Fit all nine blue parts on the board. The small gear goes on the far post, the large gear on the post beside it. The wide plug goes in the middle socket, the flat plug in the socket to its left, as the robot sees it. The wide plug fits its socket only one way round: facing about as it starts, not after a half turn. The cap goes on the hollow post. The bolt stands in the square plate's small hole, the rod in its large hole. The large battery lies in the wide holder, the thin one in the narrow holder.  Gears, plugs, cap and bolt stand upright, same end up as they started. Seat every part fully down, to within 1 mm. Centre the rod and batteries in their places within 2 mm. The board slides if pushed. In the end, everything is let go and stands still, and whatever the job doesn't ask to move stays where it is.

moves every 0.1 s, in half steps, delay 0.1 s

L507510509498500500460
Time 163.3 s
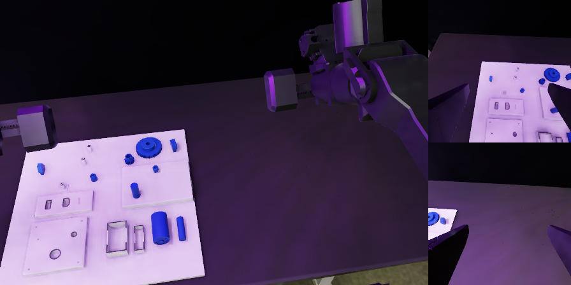C549 R540608379483563576598502521085 L419612353484566574598499522087

L514518517496500498460
L530538535490500497477
L544554549486502498500
L558570564481502496507
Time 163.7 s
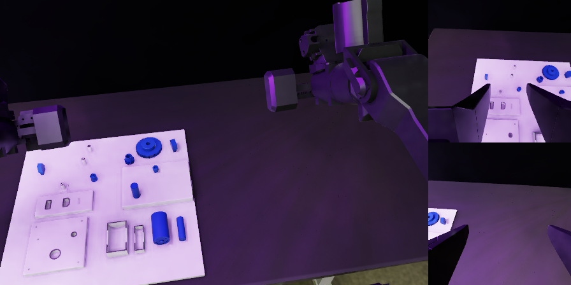C549 R540608379483563576598502521085 L423618357486570570598499521044

L563580573479502494500
L572588582477502495500
L576594586475502497500
L578596588473502497500
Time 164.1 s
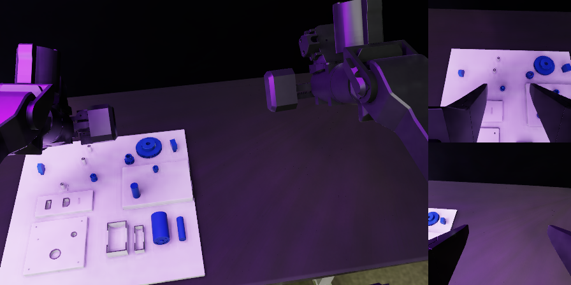C549 R540608379483563576598502521085 L437635372489580559598500519046

L578594588475502495500
L574588584477502495500
L569586579477502497500
L560572566479502496500
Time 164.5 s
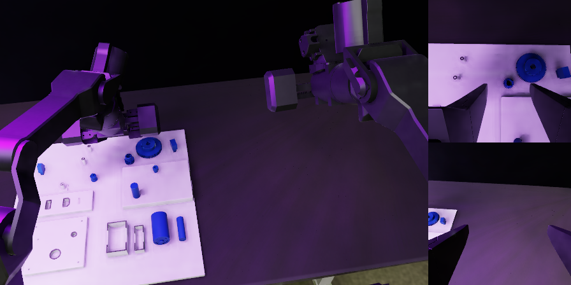C549 R540608379483563576598502521085 L452654389492590544598501518046

L551562557481502496500
L537542540488500497500
L523528528494500499500
L512512513
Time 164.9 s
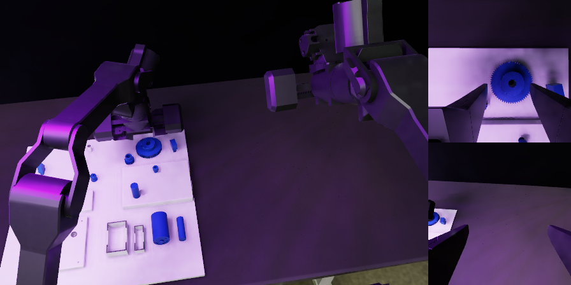C549 R540608379483563576598502521085 L461666399494594533599501517046

L502502504
hold
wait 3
L502508500
L500514498
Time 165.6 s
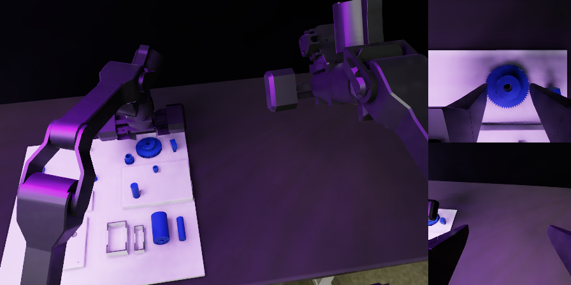C549 R540608379483563576598502521085 L462667400494594533599501516046

L502524498
L500526500
L500522502
L500514500
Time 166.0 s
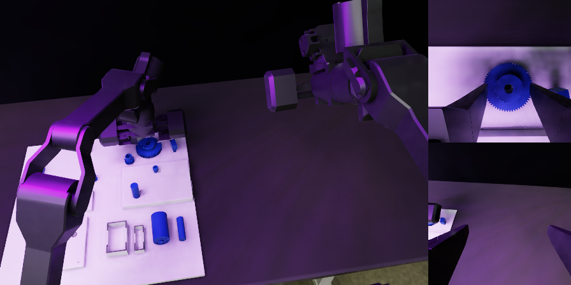C549 R540608379483563576598502521085 L462671399494594533599501516046

L500510500498500500473
L500504500498500500473
L502498500500502500487
L500502500500500500492
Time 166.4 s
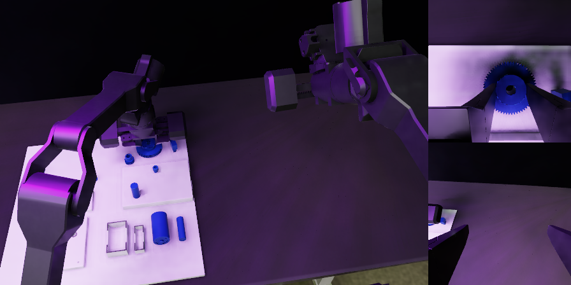C549 R540608379483563576598502521085 L462672399494594532599501517028

L500500500500500500492
L500500500500500500492
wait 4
L500492500
L500484500
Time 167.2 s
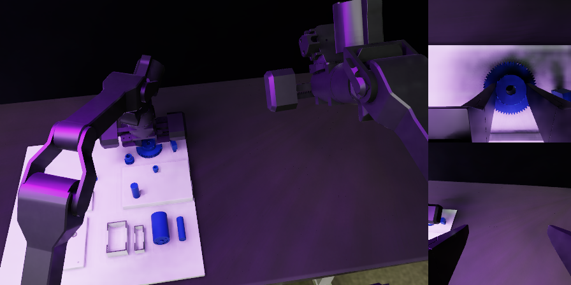C549 R540608379483563576598502521085 L462672399494594532599501516028

L500472500
L500466498
L483468494
L471474491
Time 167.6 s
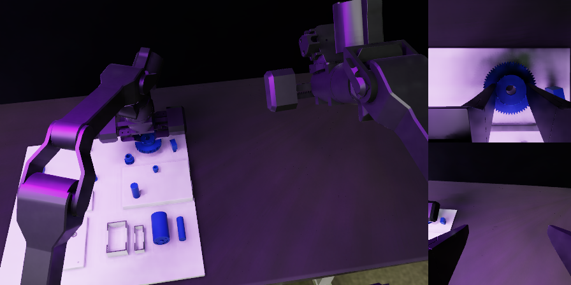C549 R540608379483563576598502521085 L462667399494594532599501517028

L440488483
L419500475
L402506469
L396506468500502502490
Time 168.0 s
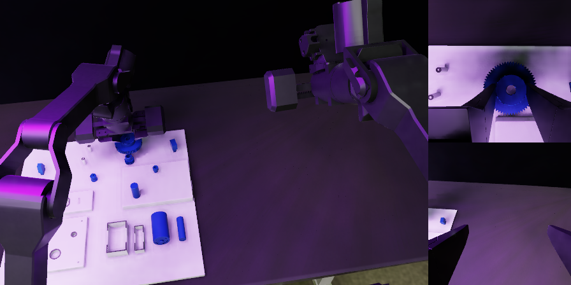C549 R540608379483563576598502521085 L449665395494594532599500517028

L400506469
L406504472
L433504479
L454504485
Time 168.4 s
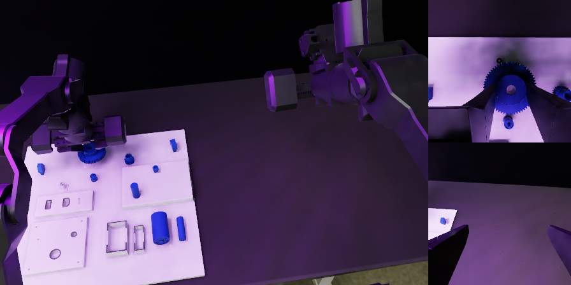C549 R540608379483563576598502521085 L429666389494594533599500517026

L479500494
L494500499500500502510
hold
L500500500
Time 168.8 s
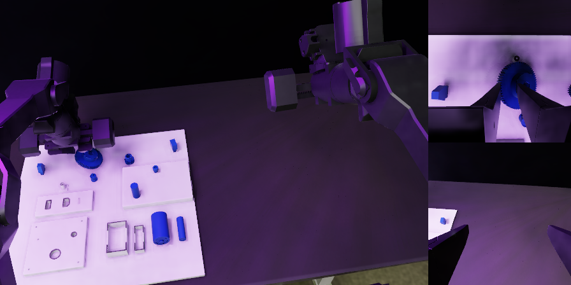C549 R540608379483563576598502521085 L425666388494594533599500516018

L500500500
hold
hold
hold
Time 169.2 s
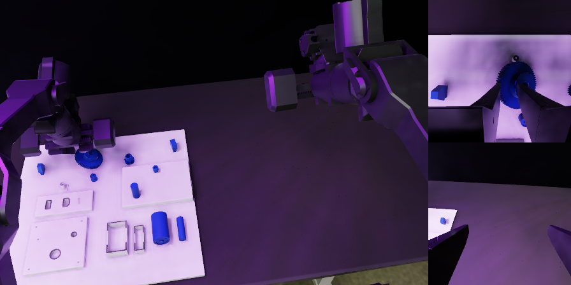C549 R540608379483563576598502521085 L426666388494594533599501516018

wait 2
L500488500
L500478500
L504462500495518513528
L508450501492532521528
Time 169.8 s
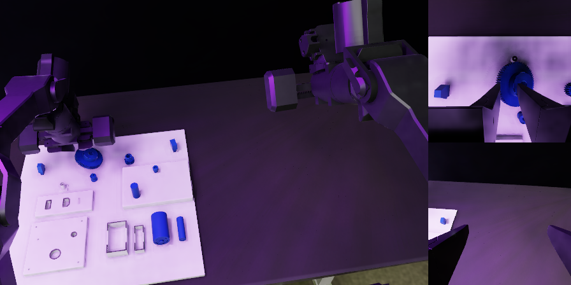C549 R540608379482563576598502521085 L426663388494594532599501515025

L512460503486550534514
L514478502480560540500
L516498502479568543500
L519508504477568541500
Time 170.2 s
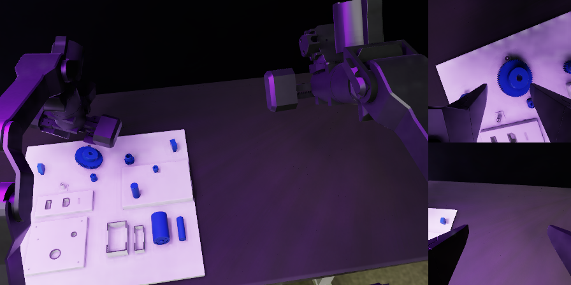C549 R540608379482563576598502521085 L428657388484595527595523477046

L515524504480556535500
L512532503483544528500
L504532502490524515500
L500524502497510506500
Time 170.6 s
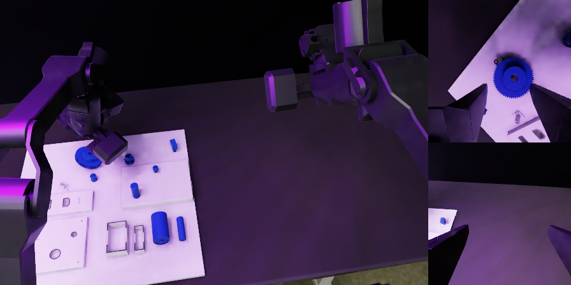C549 R540608379482563576598502521085 L431662388474594523573535441046

L500510500
hold
hold
hold
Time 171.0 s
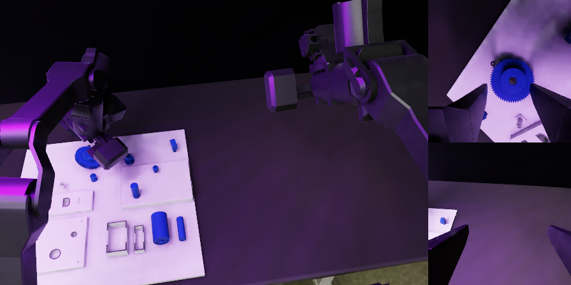C549 R540608379482563576598502521085 L431664388473594523571535439046

hold
L500502500498502500500
L502506502496504502500
L502512504
L502520502498504502500
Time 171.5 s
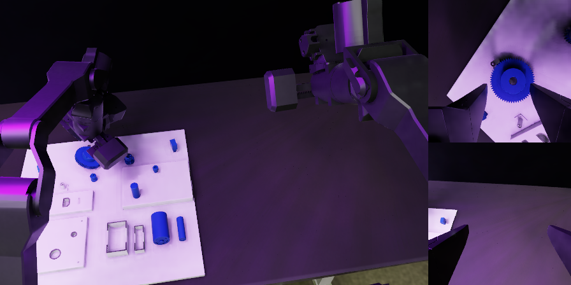C549 R540608379482563576598502521085 L431664388472594522570535438046

L500526500
L498526500
L500518502
L500514502
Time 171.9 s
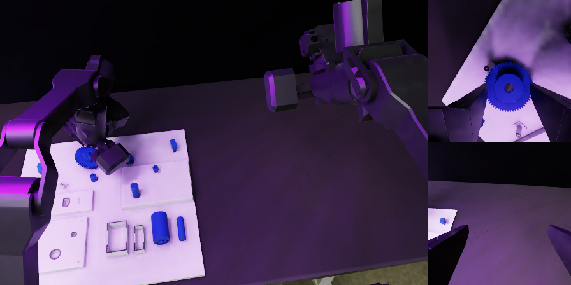C549 R540608379482563576598502521085 L431669388472594522569535437046

L500506502500500502474
L500502500500500502474
L500500500500500500488
L500502500500500500492
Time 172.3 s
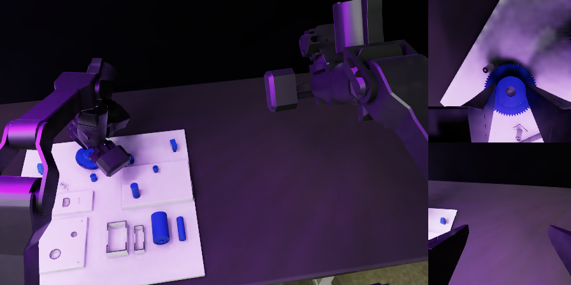C549 R540608379482563576598502521085 L431670388471593522569536437029

L502502500500500500492
L500500500500500500492
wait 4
L500490498
L500480498
L500474500502496496490
L498470500503490494490
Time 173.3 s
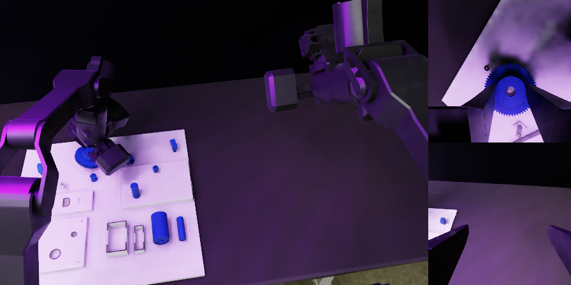C549 R540608379482563576598502521085 L431668388471593522569536437029

L496482498509480487490
L492492499512472481490
L490500497515464476490
L490502497517458474490
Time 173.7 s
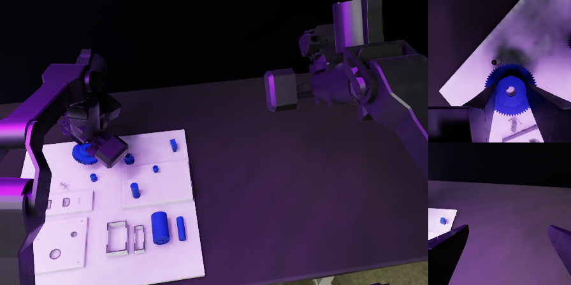C549 R540608379482563576598502521085 L430665388477594523581532451028

L490502497519456472490
L488502499521454469490
L488502497519456470490
L490502497519456470490
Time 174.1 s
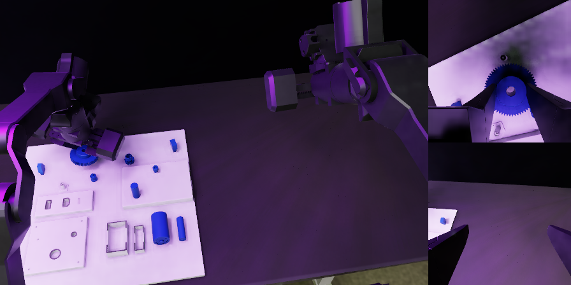C549 R540608379482563576598502521085 L428665388486594530597520484028

L492502499517462474490
L492502499516466478490
L494500499510476485490
L498500498507484489490
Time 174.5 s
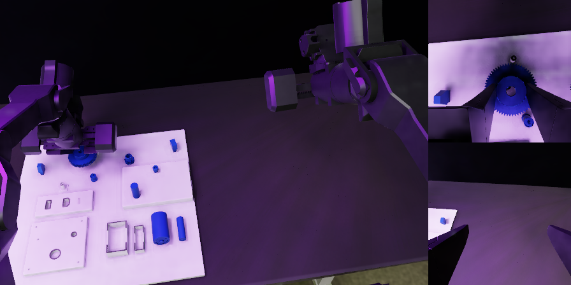C549 R540608379482563576598502521085 L426666388492593537599504511028

L498500500504492496490
hold
hold
hold
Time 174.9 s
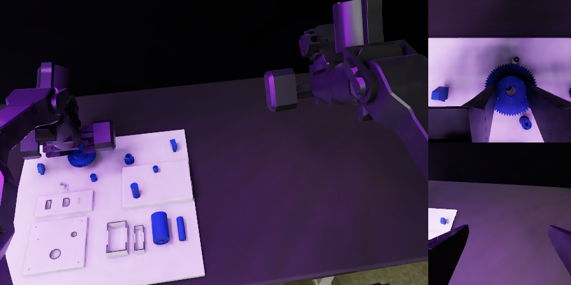C549 R540608379482563576598502521085 L425666388493592539599501517028

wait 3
L500504500496502498490
L498510500490500499490
L498512500492500499490
L498512500
L500514502
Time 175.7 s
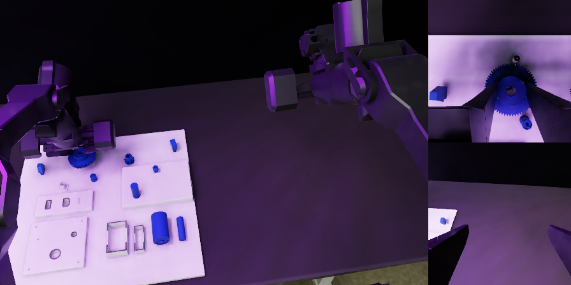C549 R540608379482563576598502521085 L425667388493593535599501516028

L500518502
L498520500
L500520500
L500518500
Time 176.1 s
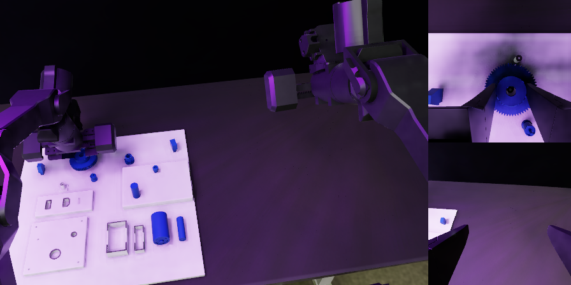C549 R540608379482563576598502521085 L425670388493593535599501517028

L500516500
L500510500
L500504500
hold
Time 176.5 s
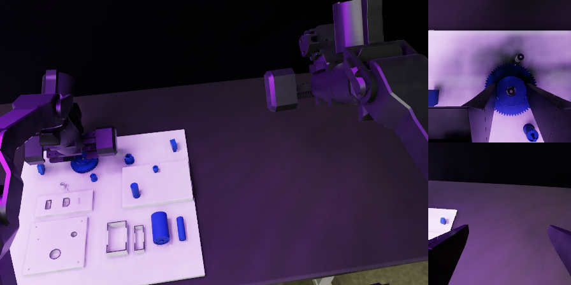C549 R540608379482563576598502521085 L425672388493593535599501517028

L500504498
hold
L500504500
hold
L500502500500500500514
L500500500500500500514
L500502498500500500510
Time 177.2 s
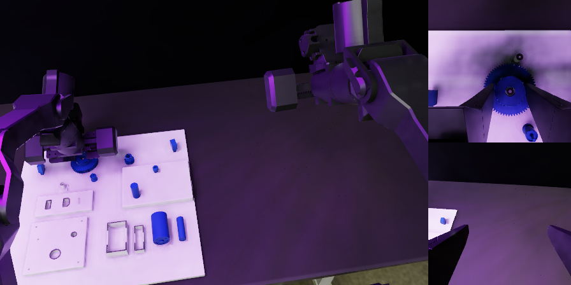C549 R540608379482563576598502521085 L425672388494593535599501516038

L500496500
L500488500
L498484500
L500476500
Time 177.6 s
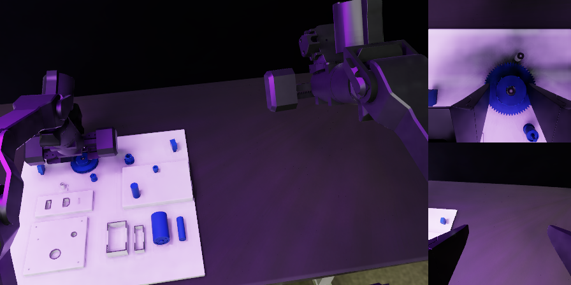C549 R540608379482563576598502521085 L425672388494593535599501516041

L500474500
L516478500500500500489
L534486500498500500489
L565496503496500498500
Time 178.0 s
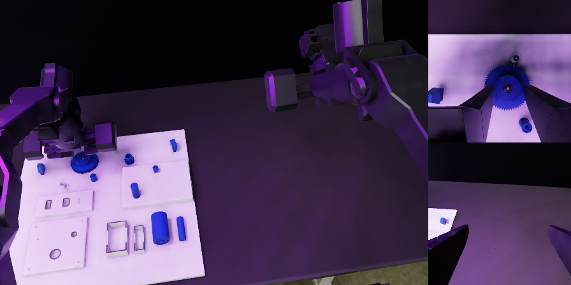C549 R540608379482563576598502521085 L427668388494594535599501516030

L585498504494500499500
L593500503494500497500
L593500503494500497500
L569502502
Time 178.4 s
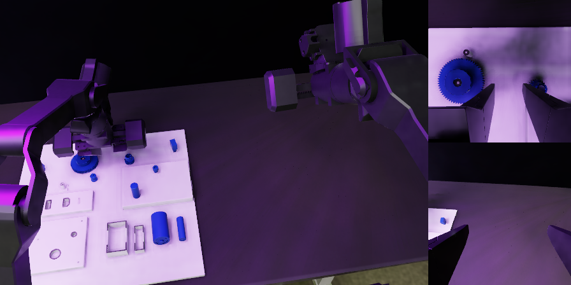C549 R540608379482563576598502521085 L444668389495595531599501516030

L551500502496500500500
L524498501
L508498501
hold
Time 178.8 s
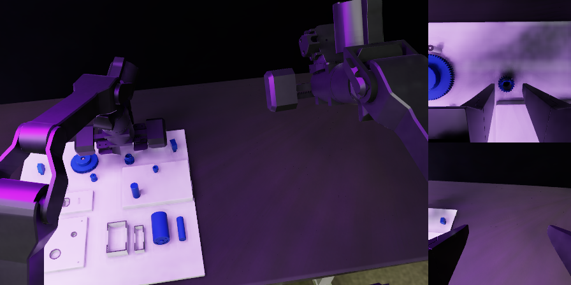C549 R540608379482563576598502521085 L452668389494596528599501515030

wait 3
L500502500
L498508500
L500518500
L498520500
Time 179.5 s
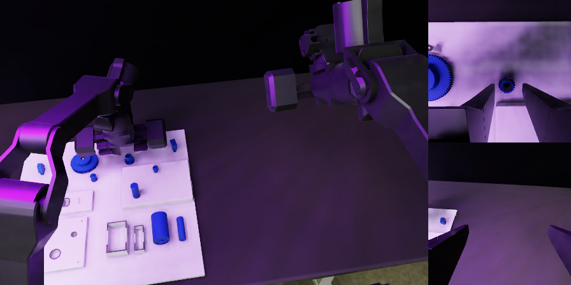C549 R540608379482563576598502521085 L452669389494596528599501516030

L500518500
L498512500
L500506500500500500477
L500504500500500500477
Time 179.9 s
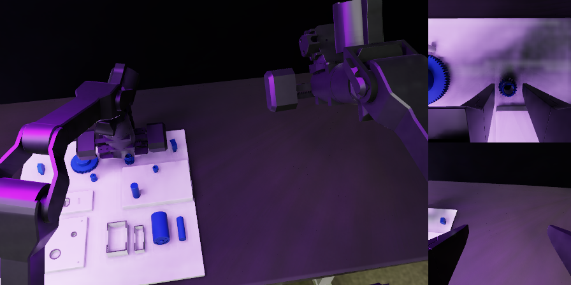C549 R540608379482563576598502521085 L452672389494596528599501516023

L500502500500500500490
hold
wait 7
L500492498
L500478500
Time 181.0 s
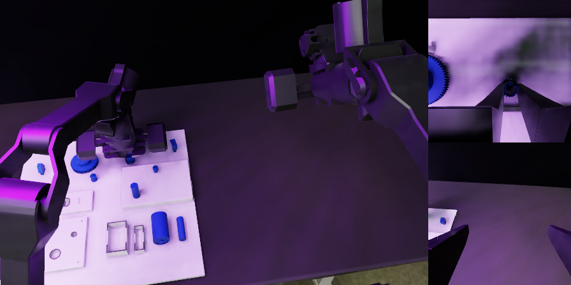C549 R540608379482563576598502521085 L452672389494596528599501516011

L500466500
L500458500
L485466506
L469476512500498500490
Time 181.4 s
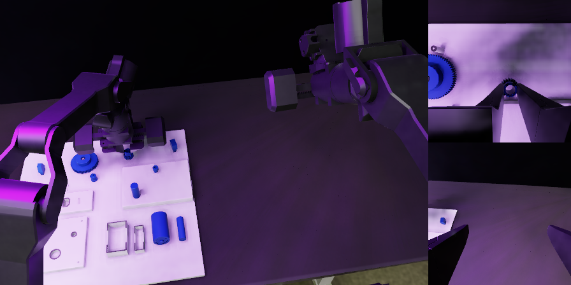C549 R540608379482563576598502521085 L452667389494596528599501516011

L442490521500494500490
L423498527500494500490
L413502530502492500490
L413500530502494500490
